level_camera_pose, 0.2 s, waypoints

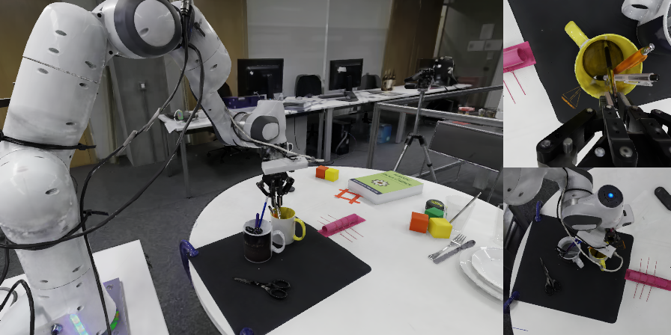R 73 464 839, 6 100 -7, -97 4 -23, 11. Camera 576, -1 37 93, 100 3 0
R518616460506600493403504477011

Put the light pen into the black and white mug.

R516608463506600492403504477000
